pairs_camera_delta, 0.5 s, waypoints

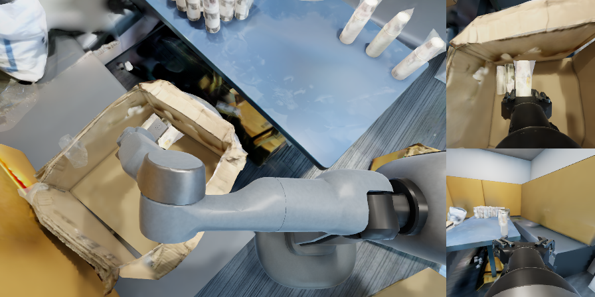R 908 -139 716, -40 -78 49, 91 -41 10, 103. L -252 -1 955, -6 4 100, 78 63 2, 50. Camera 1091, 0 -28 -96

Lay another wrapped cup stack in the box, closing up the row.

L: position x=-19 y=-11 z=+111 rotation rx=-1.6 ry=-13.0 rz=-2.9 grip=-40
